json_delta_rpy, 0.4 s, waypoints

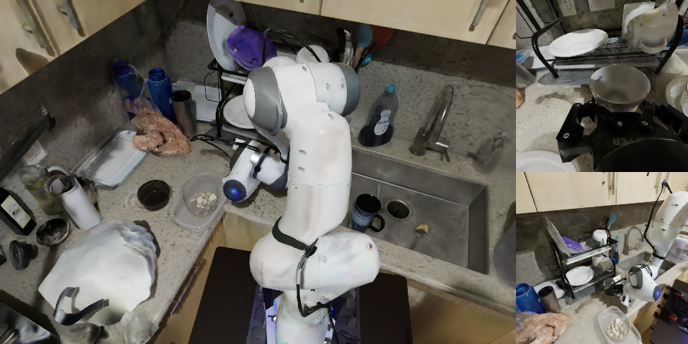R 520 195 60, 83 -7 -55, -16 -98 -12, 86. Camera -328 55 997, 65 11 -75, 16 -99 -1

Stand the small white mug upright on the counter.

{"arm": {"position": {"x": 5.8, "y": 6.4, "z": -12.7}, "rotation": {"roll": -8.5, "pitch": -6.6, "yaw": 10.1}, "grip": 0.52}}
